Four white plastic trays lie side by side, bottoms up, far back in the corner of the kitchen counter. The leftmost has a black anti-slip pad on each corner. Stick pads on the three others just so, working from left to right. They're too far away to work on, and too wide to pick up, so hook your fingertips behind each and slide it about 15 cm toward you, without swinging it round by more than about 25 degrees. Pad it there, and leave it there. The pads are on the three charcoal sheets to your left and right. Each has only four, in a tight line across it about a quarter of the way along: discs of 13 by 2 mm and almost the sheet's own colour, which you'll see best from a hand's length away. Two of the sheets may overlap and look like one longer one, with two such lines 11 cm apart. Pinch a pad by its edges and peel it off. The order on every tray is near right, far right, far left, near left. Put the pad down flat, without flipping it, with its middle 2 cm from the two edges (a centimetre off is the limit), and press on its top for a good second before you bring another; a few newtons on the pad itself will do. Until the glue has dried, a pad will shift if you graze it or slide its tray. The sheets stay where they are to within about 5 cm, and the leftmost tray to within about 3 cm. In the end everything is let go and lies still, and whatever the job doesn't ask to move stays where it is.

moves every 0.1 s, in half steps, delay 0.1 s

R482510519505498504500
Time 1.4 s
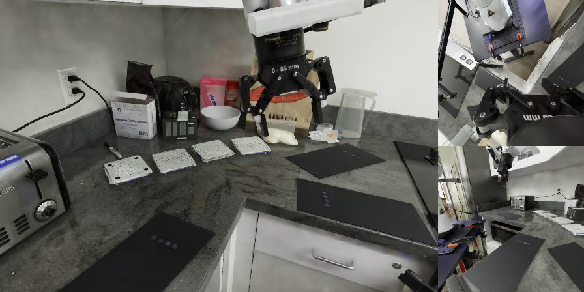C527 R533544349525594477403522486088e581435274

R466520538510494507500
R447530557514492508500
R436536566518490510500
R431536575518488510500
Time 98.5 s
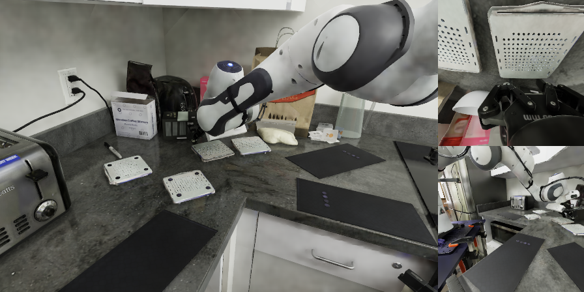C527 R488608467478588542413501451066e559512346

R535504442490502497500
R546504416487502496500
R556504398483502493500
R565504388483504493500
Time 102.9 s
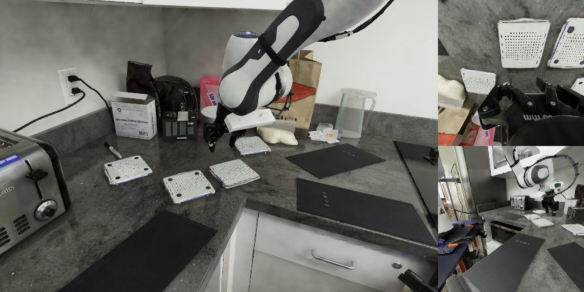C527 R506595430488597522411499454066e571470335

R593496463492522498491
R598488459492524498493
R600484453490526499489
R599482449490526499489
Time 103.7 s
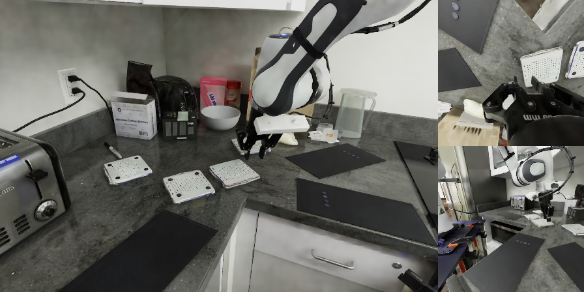C527 R531596421493598516403497475038e579461330

R595486449490526499494
R595484449490526499495
R595484449490526499500
R595484449490526497500
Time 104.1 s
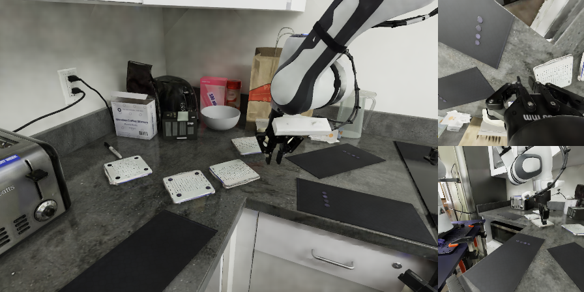C527 R547596414496599511401497490028e584456325

R595486447490528497500
R593486449490526497500
R593486449488526498500
R593486449488526498500
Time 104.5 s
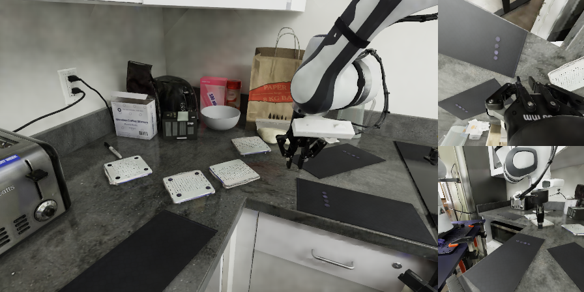C527 R559596409498600508400497501028e587453322

R593488449488526498500
R584504450488524498500
R570516454489520497500
R554524460490516497500
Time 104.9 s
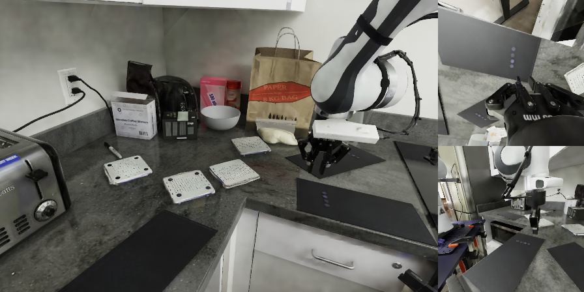C527 R574598403499600504401498515028e590451319

R541524469492512500500
R527518481494510500500
R517520493496506501500
R509524499
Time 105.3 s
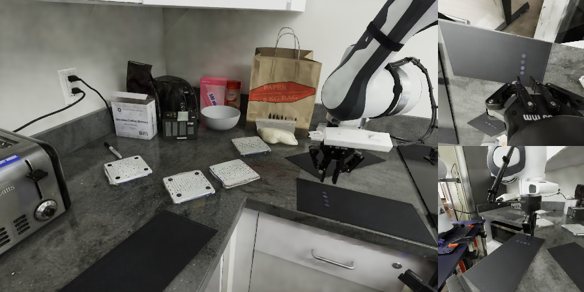C527 R579601398500600501402500520028e592451319

R504526501
R501528504
R500526506
R502526507
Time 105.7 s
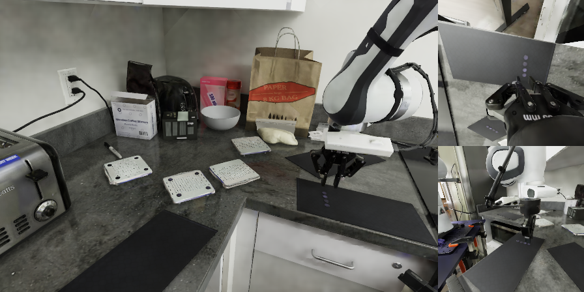C527 R580604397499600500402499521028e592452321

R501526509
R501520511
R501514511
R500508513
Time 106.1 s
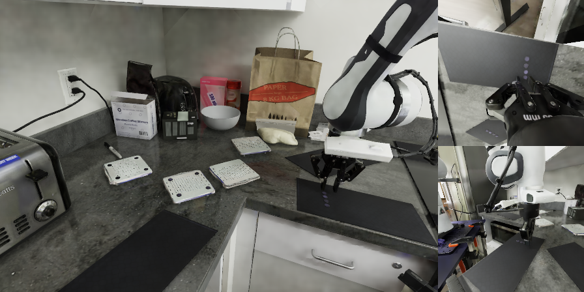C527 R580606397499600500402499522028e592454322

R500504513
R500504513
R500504513
R500504513
R501504511
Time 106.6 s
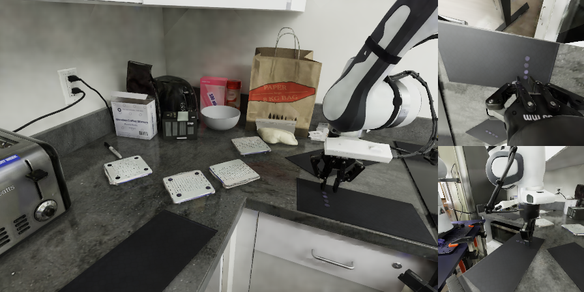C527 R580606397499600500402499522028e592454323

R500504506
hold
hold
hold
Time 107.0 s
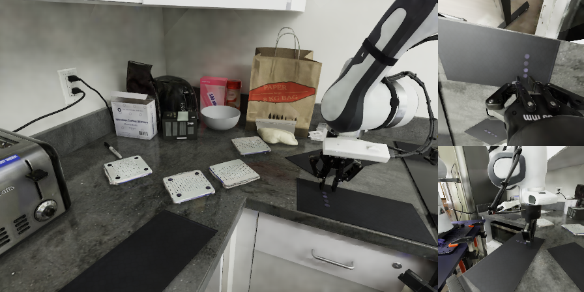C527 R580607399499600500402499521028e592455324

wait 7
R494500494
R488502490500504500500
R486502490
R491504489
R495506490
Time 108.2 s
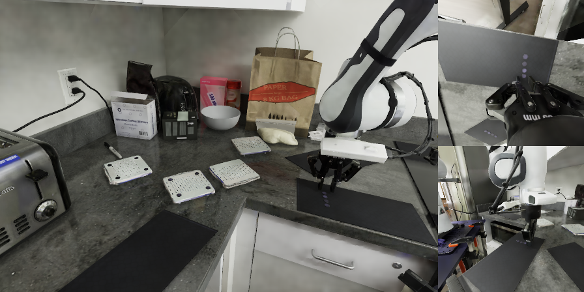C527 R578607399499600500403499523028e591455324

R499508489
R500512492
R500514492
R500518494
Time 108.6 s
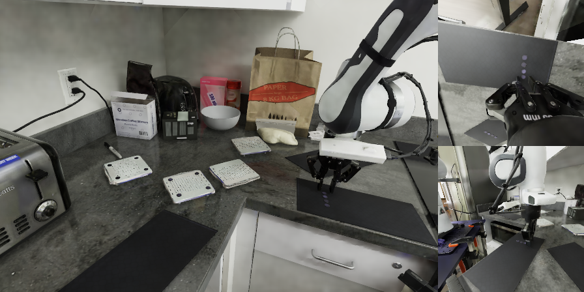C527 R578608398500600500403500523028e591455324

R497518495
R497518497
R496514499
R497510503
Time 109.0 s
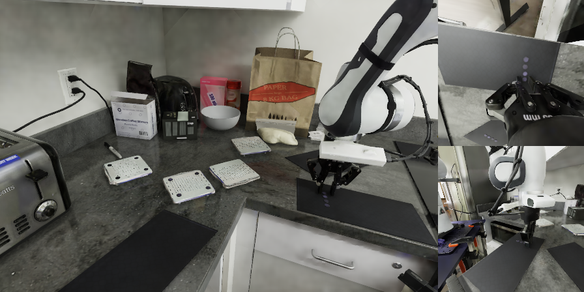C527 R578609397500600499403500523028e591456325

R497510503
R497510503
R497510503
R497510503
R497508503
R497508503
R497508503
R497508503
R497508503
R497508503
R497508503
R498508501
R499506502
R499506502504500501472
R499506502504500501472
R498508499502500501474
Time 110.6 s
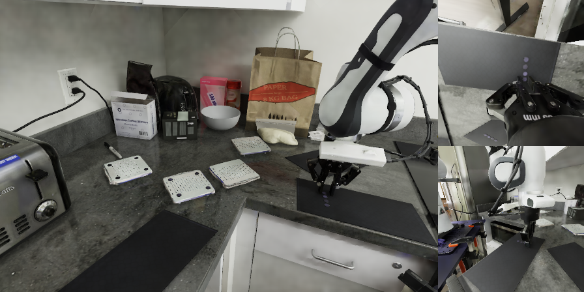C527 R579609397500600500403500523021e591456325

R497508497502500501484
R495508494500500500489
R495508494499500502489
R495508494499500502489
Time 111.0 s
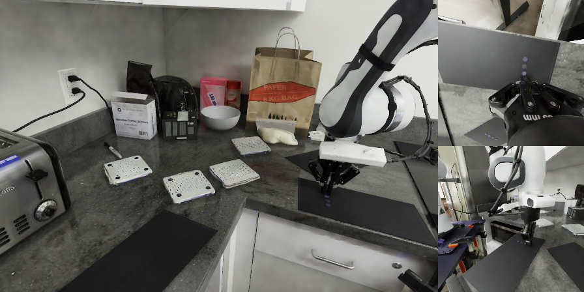C527 R579609398500600500403500523011e590456325

R495508494
R495508494
R495508494
R495508494
R495504494499500498490
R495502494498500493490
R496498493496500486490
R496496493494500479490
R496494493491500474490
R497492491490500472490
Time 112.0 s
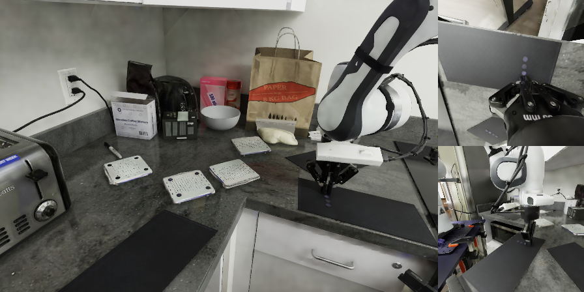C527 R579609398508600500403508523011e586456324

R497492491488500469490
R500492494488502469490
R504484499489502474490
R508478502492502477490
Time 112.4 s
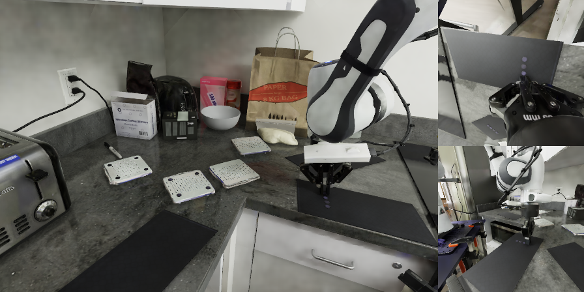C527 R577608396522598496405522522011e580456324

R500444506495502488490
R491414508496502499490
R465410512498502506490
R440416513498502512490
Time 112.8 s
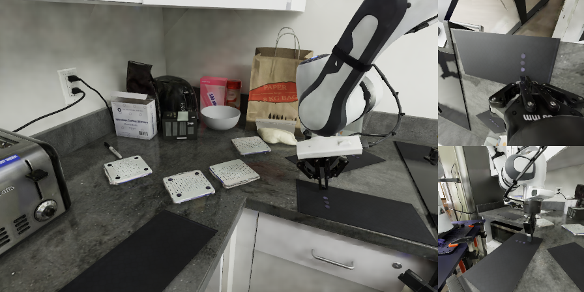C527 R576602399526597497406525523011e577454322

R415432510497500516490
R433454501494498513490
R430470502494498513490
R425480506493498515490
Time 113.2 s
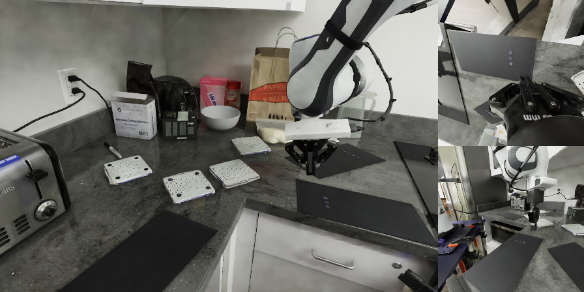C527 R565596402520598500405519523011e577452319

R412484513495498515490
R428488511494498513490
R423494514494498513490
R418498517493500515490
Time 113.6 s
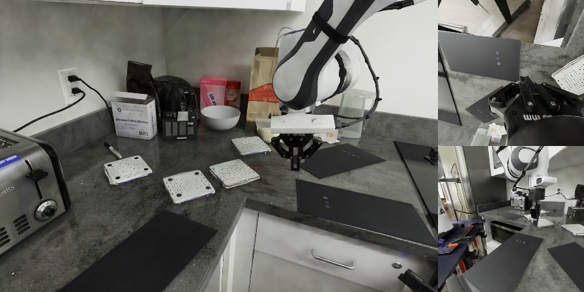C527 R554594404514599501404513523011e575453320

R408498522495498517490
R423498518495498515490
R421502520495498515490
R423508520496498513490
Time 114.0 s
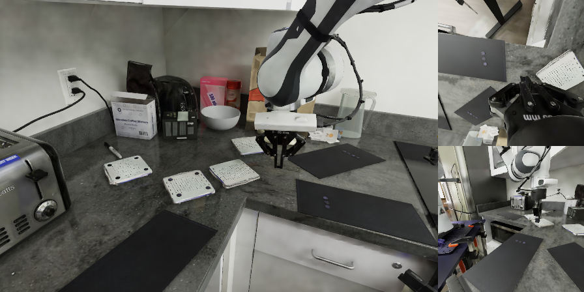C527 R543594407508600501403507524011e574455322

R423510520497498516490
R427510520498498514490
R440508517498498514490
R456514514497498510490
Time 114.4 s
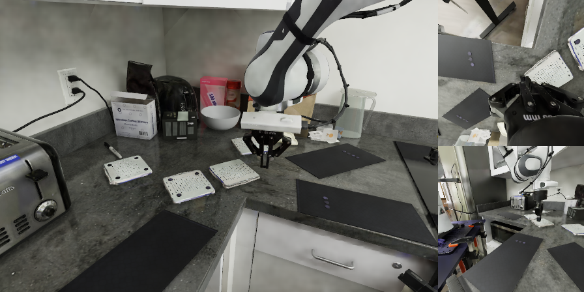C527 R534596409503600502403503523011e572458324

R467516511498500508490
R474518509498500508490
R477518508498500508490
R479516508498500506490
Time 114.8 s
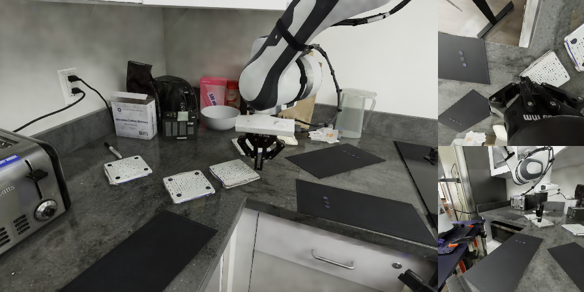C527 R532599410502600502403502523011e571460327

R479514508496500505490
R477514508498500506490
R479510506
R484504505
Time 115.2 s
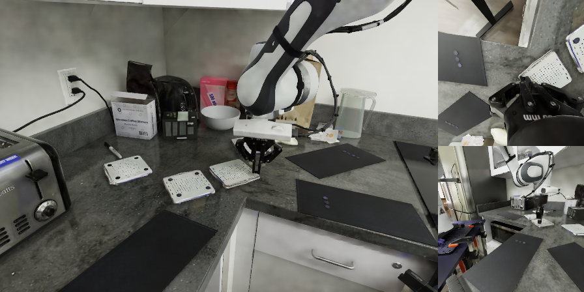C527 R530602411502600501403501522011e570462328

R486498504
R488494505
R488494505
R488494505
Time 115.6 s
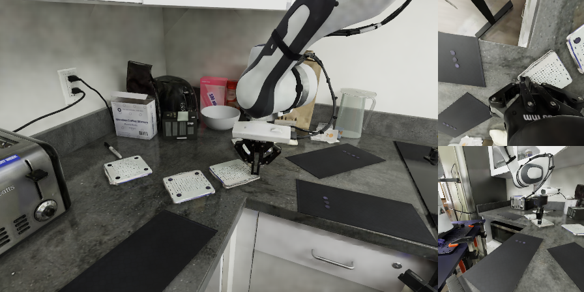C527 R530603411501600501403501522011e570463329

R489494503
R492496500
R494498498
hold
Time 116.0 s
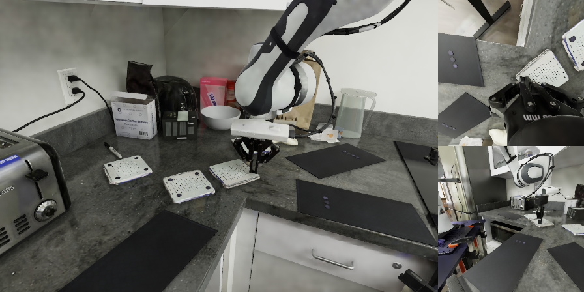C527 R529602412500600502403500523011e570463329

hold
R502500499
R504500499
R504500499
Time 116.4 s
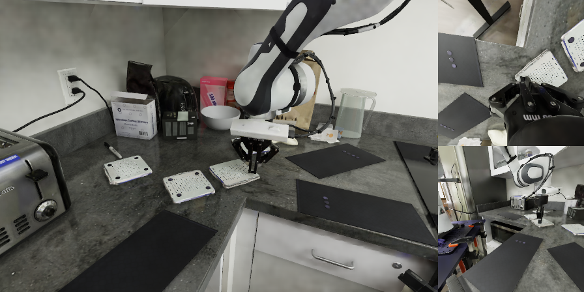C527 R528602411499600501403499523011e570463329

R504500499
hold
hold
hold
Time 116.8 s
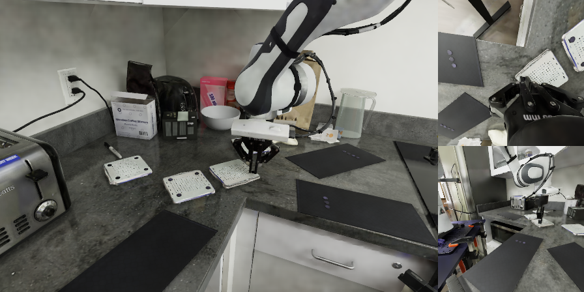C527 R529602412499600501403499523011e570463329

hold
hold
hold
R500504500
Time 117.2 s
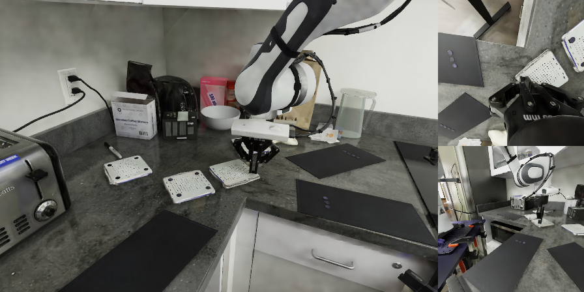C527 R529602411500600501403499523011e570463329

R500508500
R500510500
R499512502
R499510502
R499506504
R499504504
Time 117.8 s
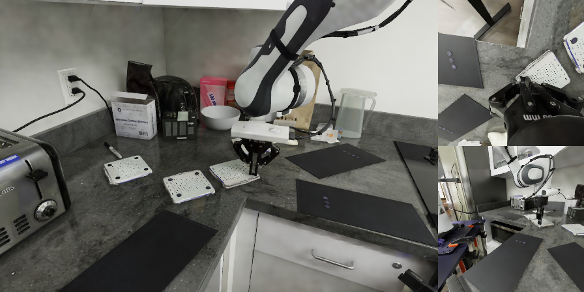C527 R529604411500600500403500523011e570464330

R499502504
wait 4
R499504504
R499506504
R499506504502500501514
R499504504502500501510
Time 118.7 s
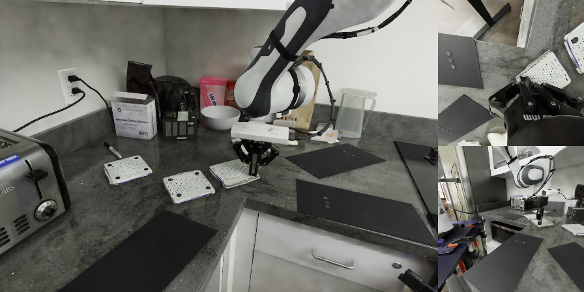C527 R529604411500600500403500523011e570464330

R499500504502500501510
R499496504
R499488502
R499478502
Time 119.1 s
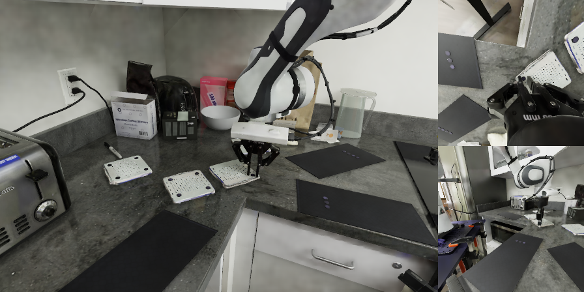C527 R528604411500600500403500523021e570464330

R500480500
R501480498
R503484490500500500479
R502486486500500500479
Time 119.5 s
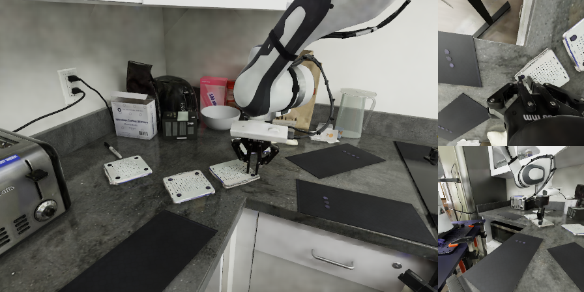C527 R528603412499600501403499523018e570464330

R502488486500500500482
R502492486500500500492
R504498487
R504502487
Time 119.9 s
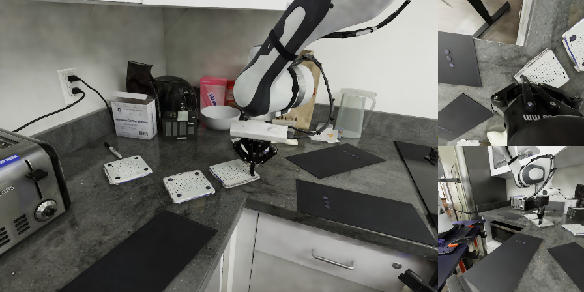C527 R528604412499600500403499523000e570464330

R504508487
R504512487
R503516489
R503520490
R503520489
R503520490
R503520490
R503522490
R503520490
R503520490
R503520490
R503520490
R503520490
R503520490
R503520490
R503520490
R503520490
R503520490
R503520490
R503520490
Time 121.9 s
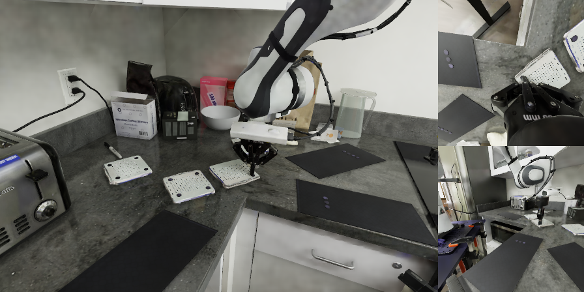C527 R528604412499600500403499523000e570464330

R503520490
R503520490
R503520490
R503502489
R503484489
R522456482501500498514
R541428475
R569428465501500498514
R593434455498500499505
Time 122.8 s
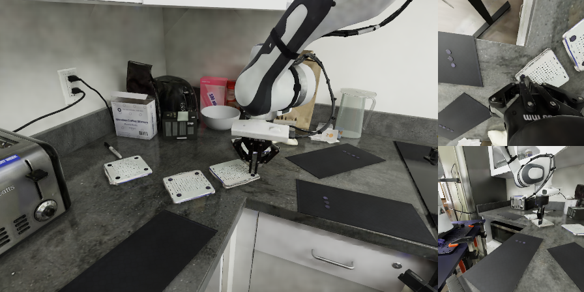C527 R530601412499600502403499523014e571462328

R609450445
R589464448
R583472448498500499511
R578476449499500502511
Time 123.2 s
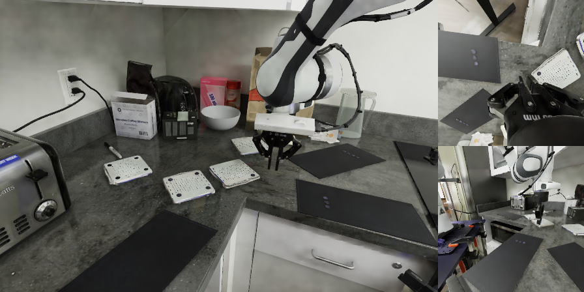C527 R543597408500600500403500523018e576456324

R585478446501500502509
R575478454
R580478455
R583478454
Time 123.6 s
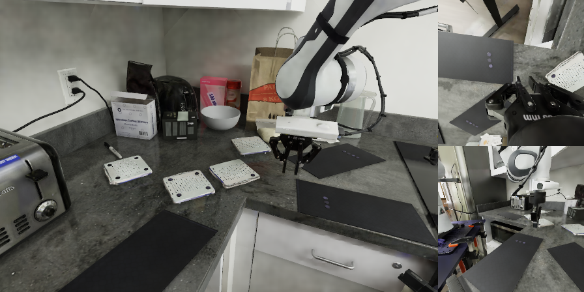C527 R556597403500600500403500523028e581453321

R590478452
R576478456
R573494459
R564508461
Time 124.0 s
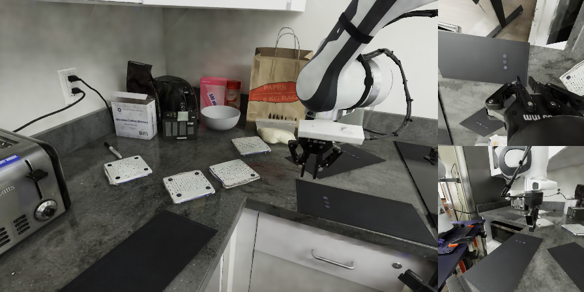C527 R567598399500600500403500523028e585451319

R559518464
R554520468
R541514475
R526516483
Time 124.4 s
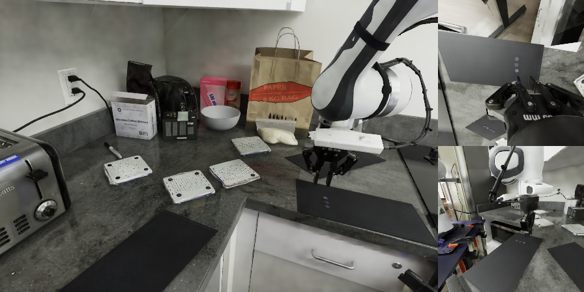C527 R575602396500600500403500523028e587451319

R514518490
R507520492
R506520494
R508518494
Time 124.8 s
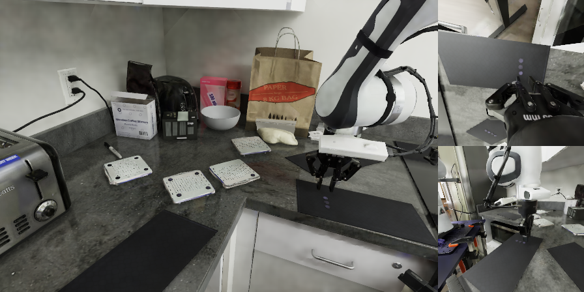C527 R576605395499600500403499523028e588452320

R509516497
R509514499
R509512499
R508506500
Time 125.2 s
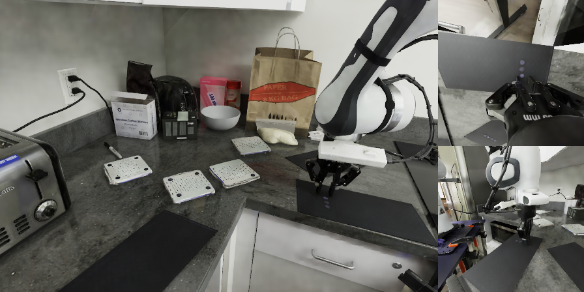C527 R576608394499600500403499523028e588454322

R508500500
R508496502
R508492502
R507492504
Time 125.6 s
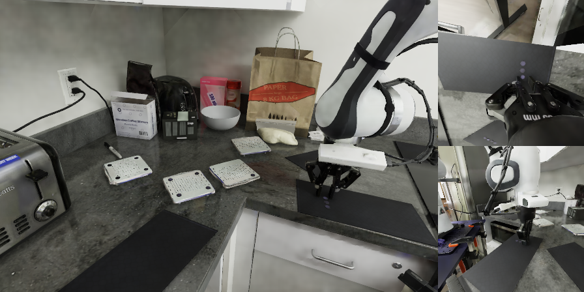C527 R576609394499600500403499523028e588454323

R508492502
R506492502
R504492501
R500492500
R498494499
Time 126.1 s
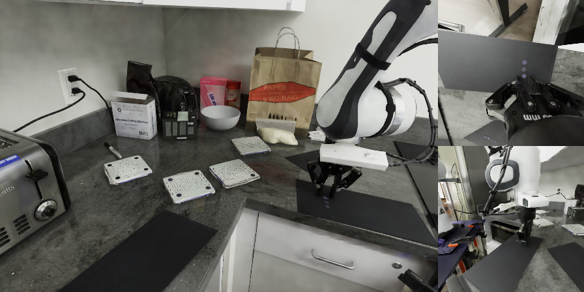C527 R577609394499600500403499523028e588454323

R498494499
R501496498
R501496496
R501498496
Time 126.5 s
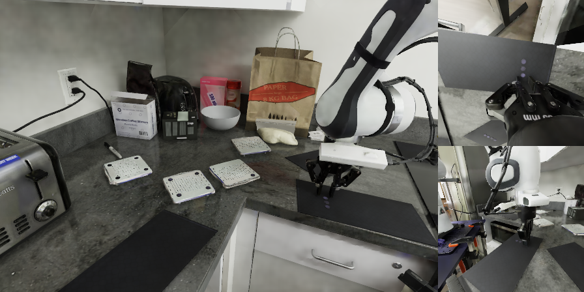C527 R577608395499600501403499523028e587454323

R502500494
R502500494
R502500494
R502500494
R499500489
R499500483498498499500
R498500480
R498500485
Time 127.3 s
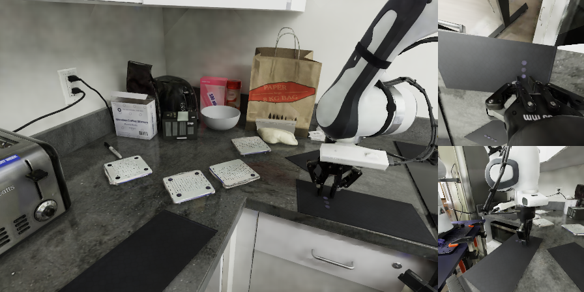C527 R577609393499600500403499523028e587454322

R499498491
R499498498
hold
hold
